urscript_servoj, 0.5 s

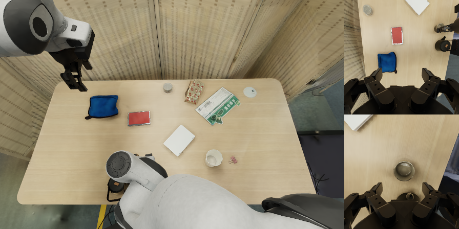R joints 34 9 17 -145 -9 156 95, 295 120 86, 5 3 -100, -99 -15 -5, 85. L joints 1 2 -1 -99 0 100 45, 569 245 412, -1 0 -100, -100 2 1, 85. Camera 198 -36 872, 43 0 -90, -4 -100 -2
servoj([0.5895, 0.1521, 0.2938, -2.5334, -0.1578, 2.7293, 1.6587]) # right
rq_move(0) # right
servoj([0.0174, 0.0284, -0.0225, -1.7278, -0.0019, 1.7432, 0.7932]) # left
rq_move(0) # left

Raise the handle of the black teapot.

servoj([0.7097, 0.0700, 0.3251, -2.6044, -0.5473, 2.8768, 2.1679]) # right
rq_move(1) # right
